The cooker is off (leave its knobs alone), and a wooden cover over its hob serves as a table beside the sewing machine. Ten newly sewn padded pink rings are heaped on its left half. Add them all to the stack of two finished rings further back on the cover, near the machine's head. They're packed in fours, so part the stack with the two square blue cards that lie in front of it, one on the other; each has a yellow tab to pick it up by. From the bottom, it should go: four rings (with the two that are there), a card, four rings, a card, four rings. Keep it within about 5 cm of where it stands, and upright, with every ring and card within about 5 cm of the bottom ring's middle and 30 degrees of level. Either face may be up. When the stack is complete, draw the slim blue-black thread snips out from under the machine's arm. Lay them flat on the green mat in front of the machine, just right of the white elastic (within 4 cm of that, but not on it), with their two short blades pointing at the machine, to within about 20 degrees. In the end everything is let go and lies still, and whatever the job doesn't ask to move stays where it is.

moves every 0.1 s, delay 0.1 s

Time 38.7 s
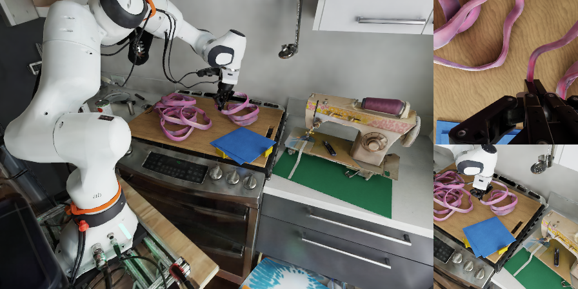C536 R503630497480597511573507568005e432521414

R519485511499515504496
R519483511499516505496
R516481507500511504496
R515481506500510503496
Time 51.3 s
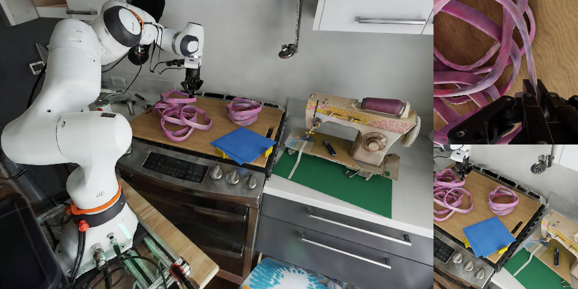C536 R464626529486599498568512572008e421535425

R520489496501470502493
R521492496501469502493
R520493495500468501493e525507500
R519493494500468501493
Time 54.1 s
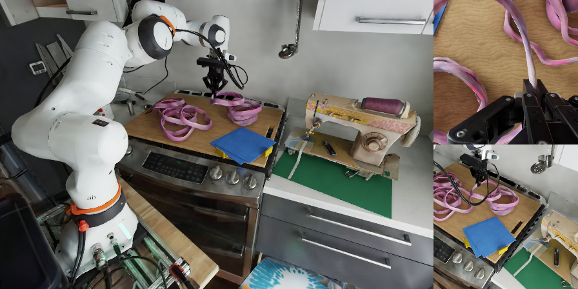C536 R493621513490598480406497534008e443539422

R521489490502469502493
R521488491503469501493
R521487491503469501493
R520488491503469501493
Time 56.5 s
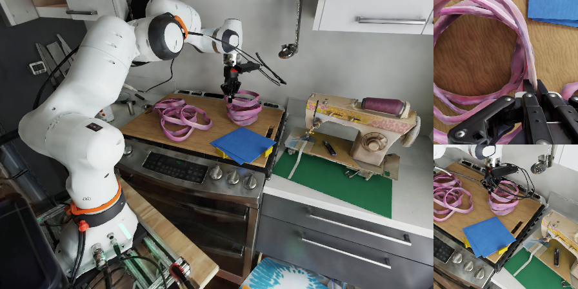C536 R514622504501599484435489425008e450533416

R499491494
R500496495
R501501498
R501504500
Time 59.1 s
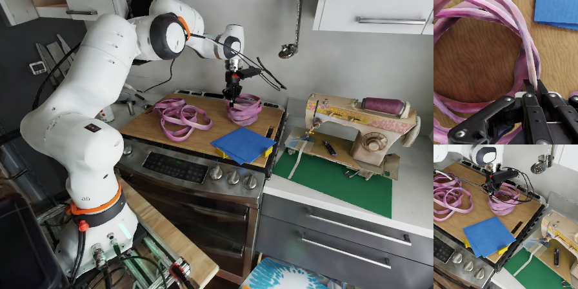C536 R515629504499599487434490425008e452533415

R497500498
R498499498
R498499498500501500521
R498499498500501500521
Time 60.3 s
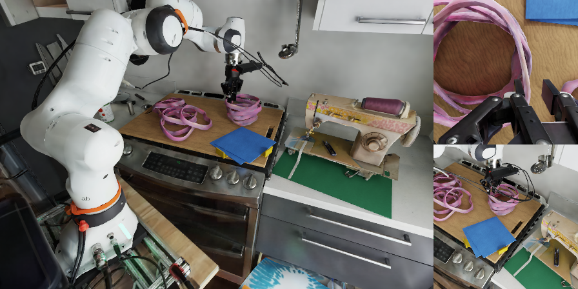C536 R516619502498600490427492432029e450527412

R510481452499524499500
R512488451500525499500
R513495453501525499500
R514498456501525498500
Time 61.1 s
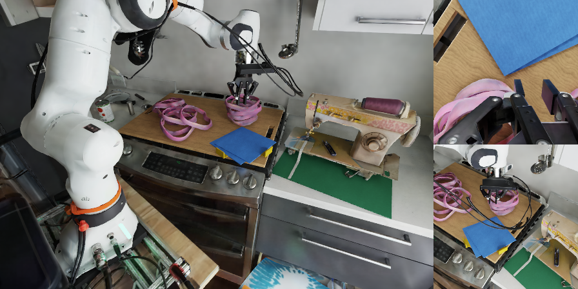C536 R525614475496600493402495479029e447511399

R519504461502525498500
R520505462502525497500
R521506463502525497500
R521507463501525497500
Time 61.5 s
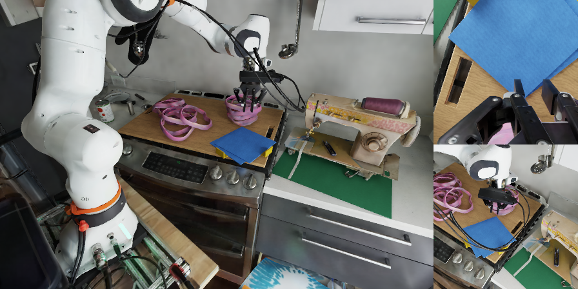C536 R532617462496600495400497506029e447508394

R522508464501525497500
R523508464502525497500e506496488
R524509465502525497500e507497489
R525510465502524497500
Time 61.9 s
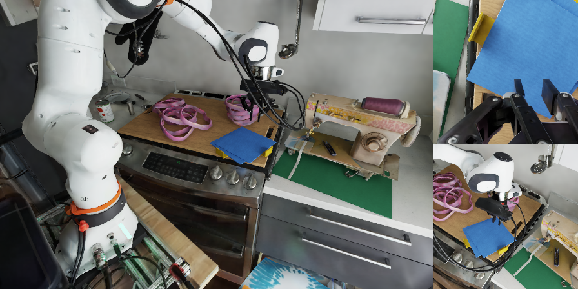C536 R539621447498600497407499537029e449506390

R524509469502523498500
R522508474502520498500
R519506479501517497500
R515502489501510497500
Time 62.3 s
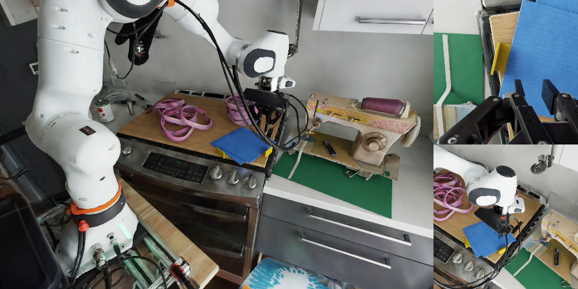C536 R544625438498600499416499555029e450506388

R513501493500508498500
R513500495501507498500
R514500494500507498500
R514500494500506498500
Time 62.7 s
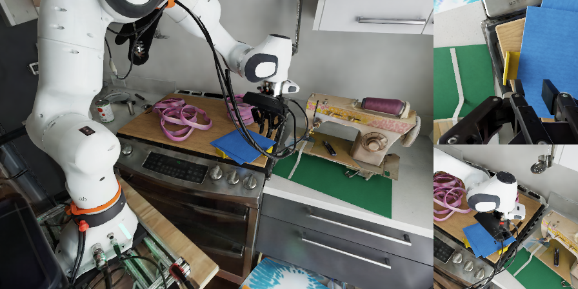C536 R545626435499600499422499562029e451506387

R514500495500505498500
R514500496500504498500
R514501497500504498500
R514501497500504498500
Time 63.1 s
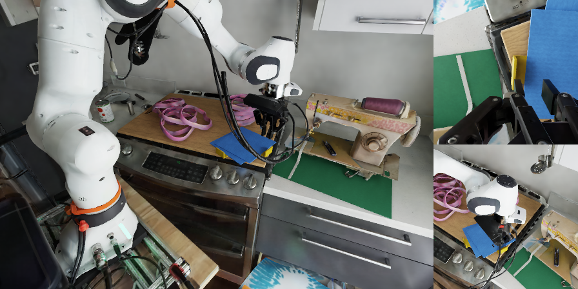C536 R546627432499600500426499567029e451506387

R513501499500503498500
R513500501
R512499503
R511499504
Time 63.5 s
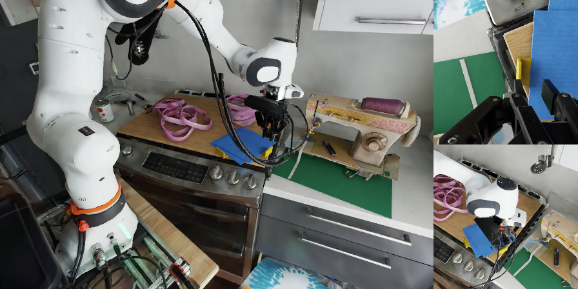C536 R547627430499600500428499569029e451506387

R511499505
R511499505
R510499504
R509499504
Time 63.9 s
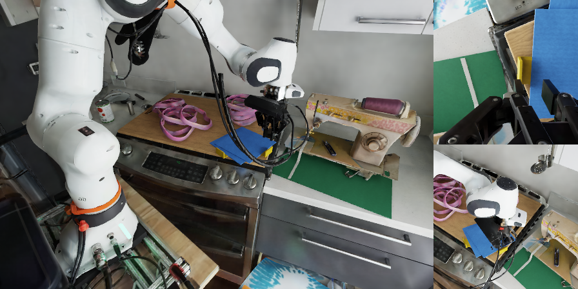C536 R548627431500600501428499569029e452506387

R508500503
R506501502
R504503501
R502503500
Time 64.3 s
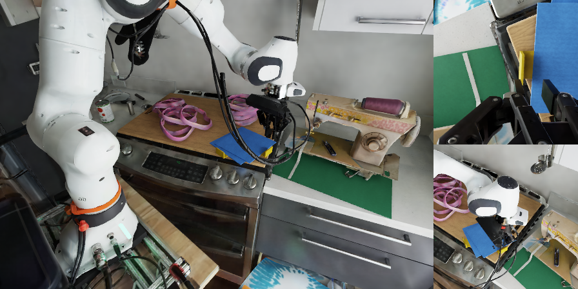C536 R550627432501600501428500569029e452506387

hold
hold
R498498499
R497498500
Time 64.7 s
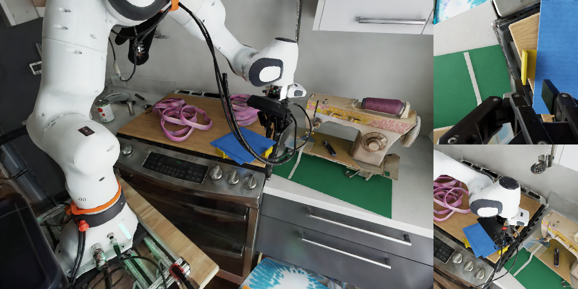C536 R550628432501600500428501569029e453507388

R498498500
R498498500
R498498499
R498498499
R498498499
R501513499500499500506
R503528499500499500506
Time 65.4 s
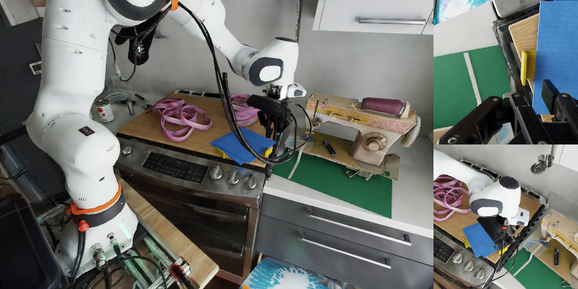C536 R550627432501600499428501569029e453508389

R503530499500499500506
R505538499
R505541500
R505540501
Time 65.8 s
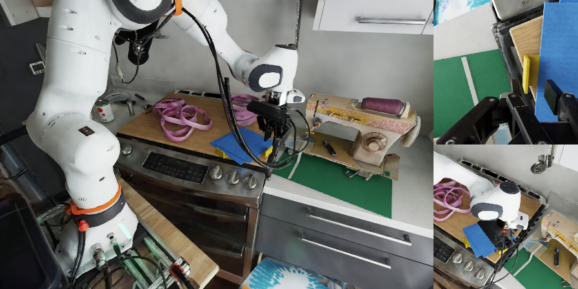C536 R550635431500600498427501569035e455511391

R505537501
R504529501
R505522501
R503514501
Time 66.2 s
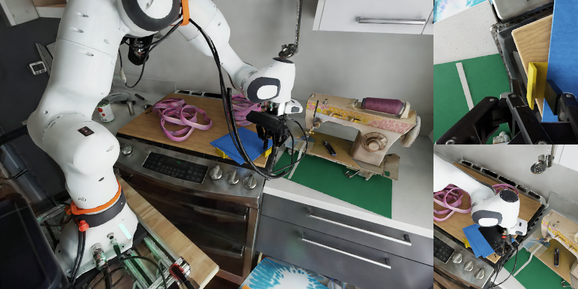C536 R550644431500600498427501568035e457514394

R501509500
R501506501503500499490
R501506501503500499490
R500506500502500499491
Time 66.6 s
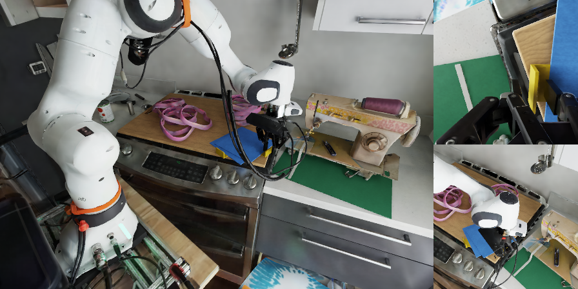C536 R550645431500600498427501569025e458515395

R500506500
R500506500502500499476
R500505500502500499476
R499504499501500500478
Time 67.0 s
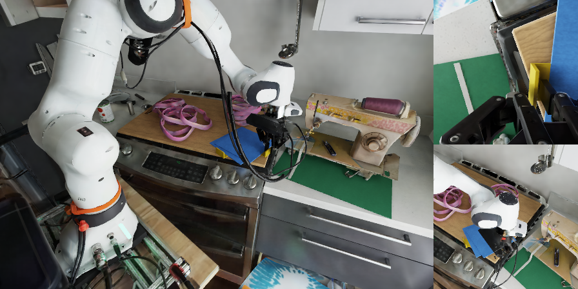C536 R550646431500600499427501569008e458515394

R499502499500500500493
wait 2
R499491499
R499481499
R498465500
R498450500500502500496
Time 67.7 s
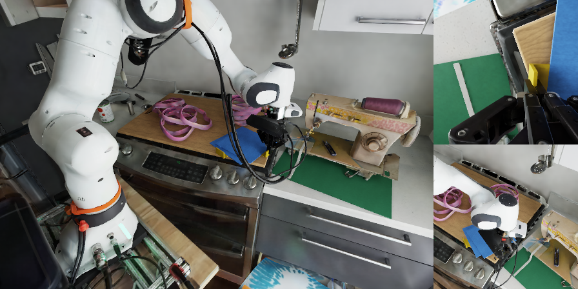C536 R551644431501600501427500569005e457513393

R496432501499503500496
R495420501498505500496
R492415506497508500496
R490415511497511500496
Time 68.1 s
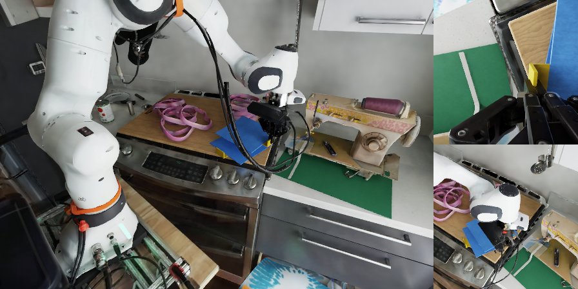C536 R551628433501600503429499570005e453508389

R487426523497515500496
R485438534496518500496
R484460540495519500496
R486478541494519500496
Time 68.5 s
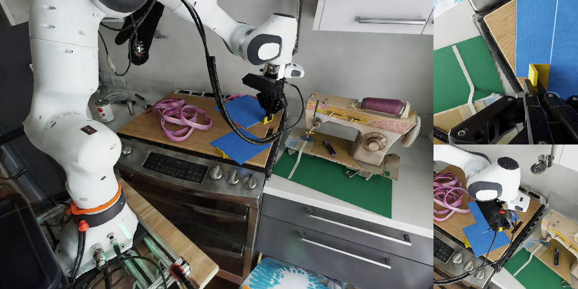C536 R545608446500600505442496581005e447503386

R489490538494518499496
R493498537494517499496e503511519
R496502538494517499496e506515522
R497503539494517499496
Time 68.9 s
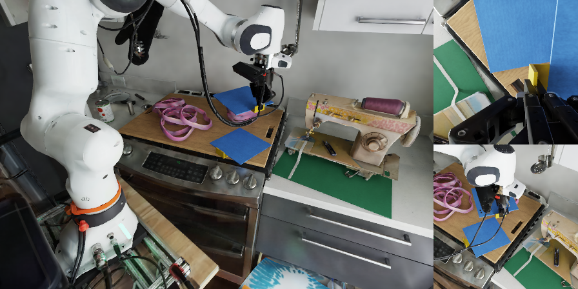C536 R539608458500600505453495588005e446504389

R498503539493517499496
R498503540493517498496
R498503539494516498496
R501501530495513498496
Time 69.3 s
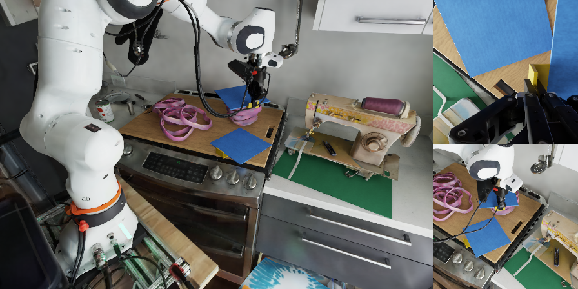C536 R536611470500600504467496594005e446508395

R501500525495511499496
R502499521495510499496
R502497520496510499496
R501497520496509499496
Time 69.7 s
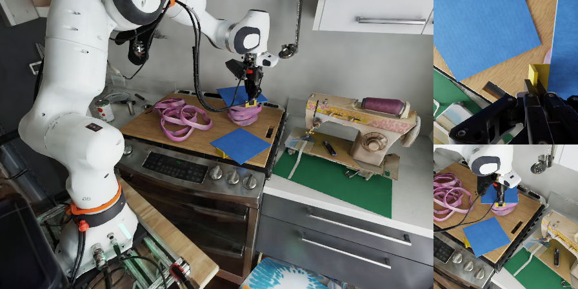C536 R535613477501600502474498597005e447512399

R500497518497508499496
R500497516497508499496
R501497514497507500496
R501497513497507500496
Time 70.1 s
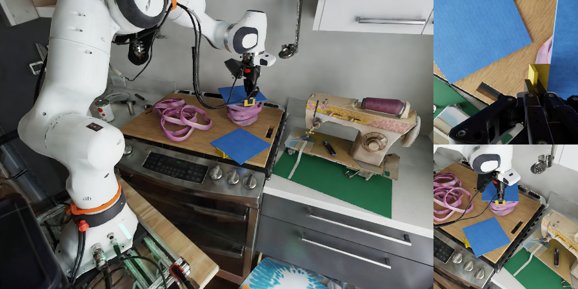C536 R534613481501600502479499598005e447514402

R501496513497507500496
R500496513498507500496
R500496510498506500496
R500495508498505500496
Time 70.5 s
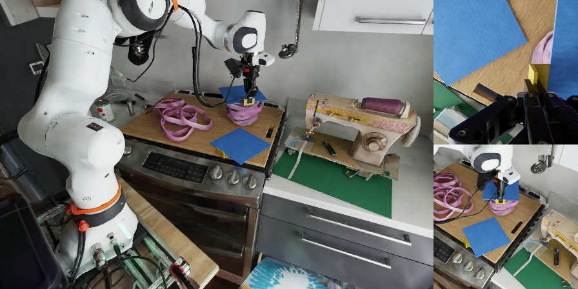C536 R534614483501600501482499598005e447515403

R501495505498504500496
R501494505498504500496
R501494505498504500496
R501494504498504500496
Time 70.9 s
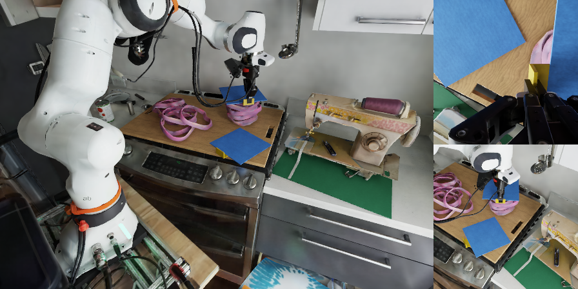C536 R533614484501600501483499598005e447516403

R501495504498503500496
R502497502
R502500500
R502501499
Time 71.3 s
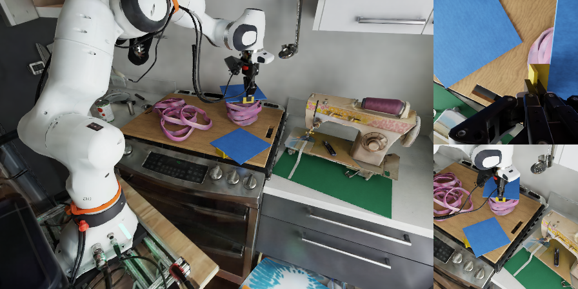C536 R533612485501600500485500599005e448516404

R501501498
hold
hold
hold
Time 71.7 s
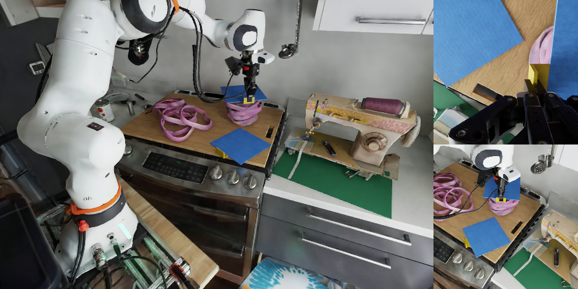C536 R534613485501600499485501599005e448517405

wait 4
R501507501
R503516503
R503521503
R503525503
R504523504
R504518505
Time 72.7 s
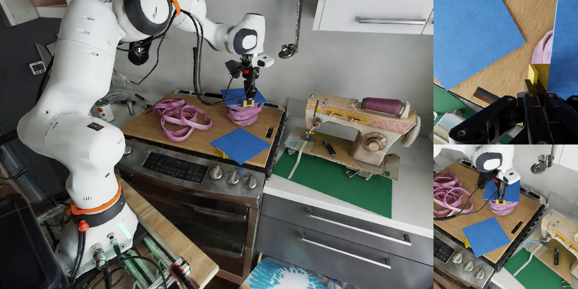C536 R534618484501600498486502599005e448519406

R502512503
R500507502
R500504502502499499524
R499504502502499499524
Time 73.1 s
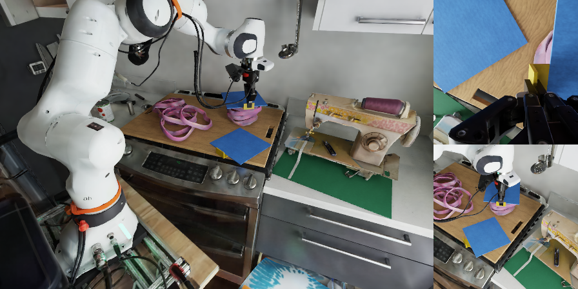C536 R534620484501600497486503599005e449520407

R499504501502499500524
R499504501502499500511
R499493501
R499483501
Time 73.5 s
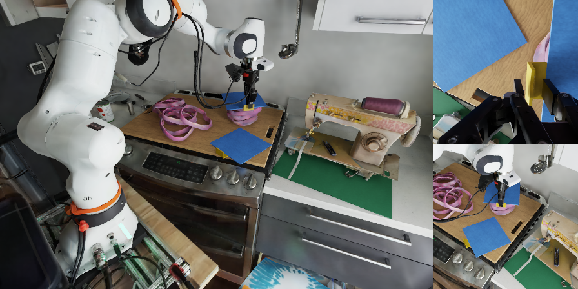C536 R534620485501600498486503599029e448519407

R493467500502501501500
R488453499501502502500
R475456505501505504500
R465465511500507505500
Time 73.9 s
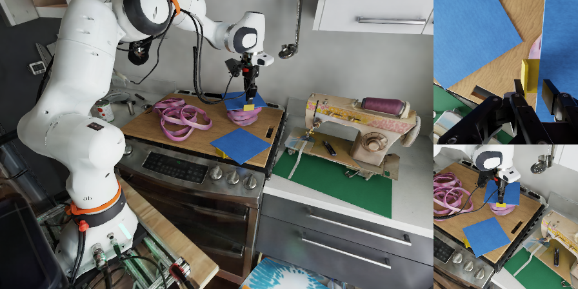C536 R532611486500600499487501599029e447517405

R461478516500508505500
R458493520500509505500
R458503522500509506500
R459507521500509506500
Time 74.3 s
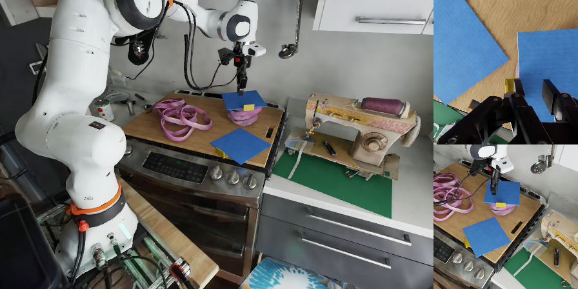C536 R520607492495600500495500600029e444515405

R460511520500509506500
R460515519500509506500
R461518518500509506500
R461520518500509506500
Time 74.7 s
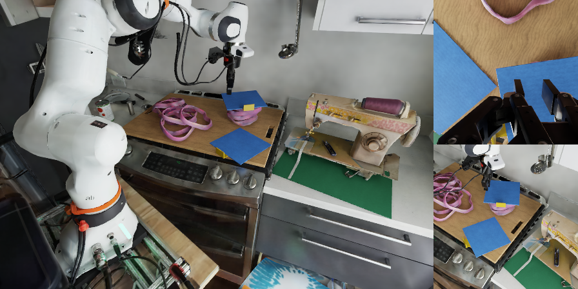C536 R508609499489599500504500600029e441515406

R461521518500509506500
R463521518500509506500
R463522519501509505500
R463522519501509505500
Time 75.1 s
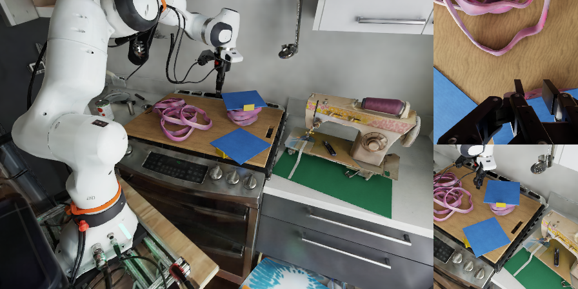C536 R496614504483599501512501599029e439517409

R465522518501508505500e498503504
R475517513501506503500e500502502
R480514511501506503500
R484512509501506503500
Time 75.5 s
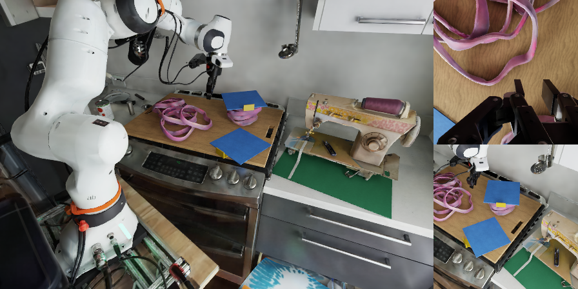C536 R485620509479598502519502598029e437518410

R485511509501505503500
R487510508502505502500
R488510508502504502500
R490509506501504502500
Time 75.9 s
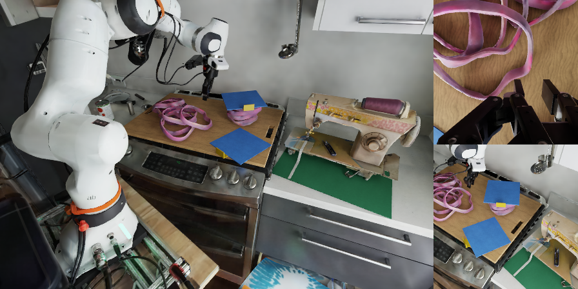C536 R481621511477597503522502598029e437518411

R490508505501503502500
R491508505501503501500
R491508506501503501500
R491508506501503501500
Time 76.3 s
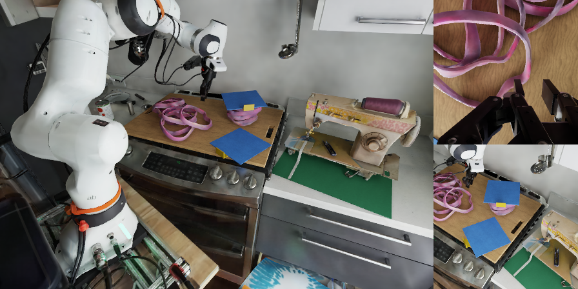C536 R479623512476597504524502597029e436519411

R493506504
R496505503
R498504502
R499504502
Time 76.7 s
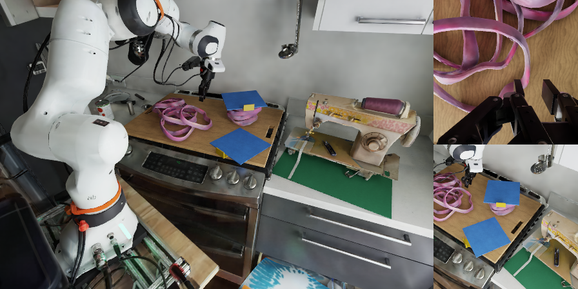C536 R478623513475597504524502597029e436519412

R499504502
R499504502
R499504501
R499503500
hold
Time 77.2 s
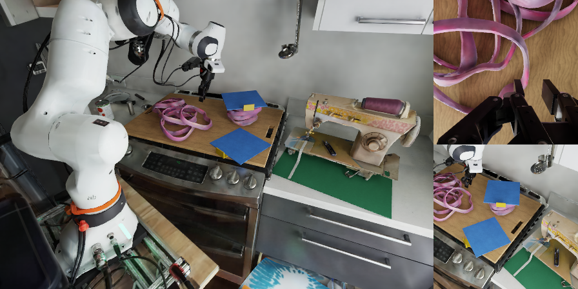C536 R477624513476597505525502597029e436519412

hold
hold
hold
hold
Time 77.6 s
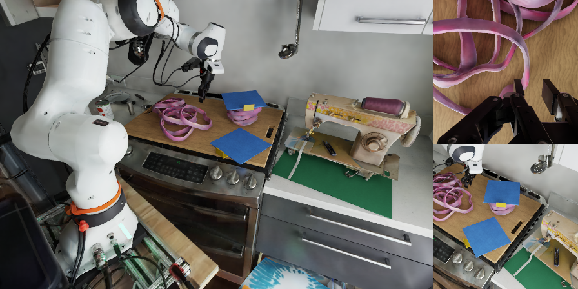C536 R477625513475597505526502597029e436519412

hold
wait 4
R502509502502499506500
R504520504505499513500
R504530503506498515500
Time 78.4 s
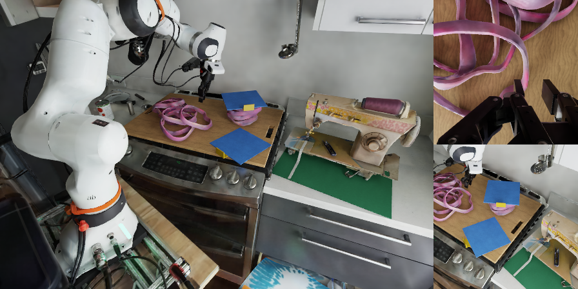C536 R476625514471595508527501596029e438520412

R505538502505497515500
R501537503503496510500
R495533507502496506500
R491526509501496503500
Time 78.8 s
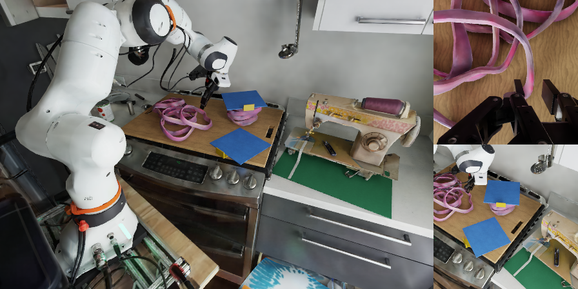C536 R478636513459591511528501596029e443524413

R490520510501496501500
R494515509501496500500
R497512508502497500500
R499509504502497499500
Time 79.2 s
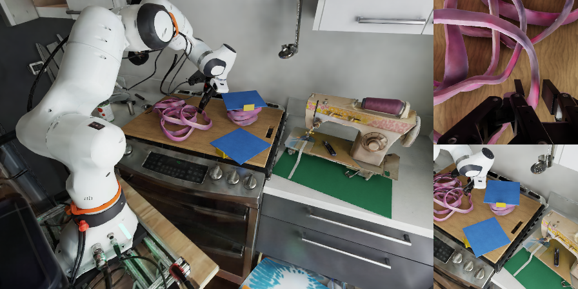C536 R474640514458590511527501596029e444527415

R500507501501497499500
R500505500501497499493
R499505500501497499493
R499505500501497499493
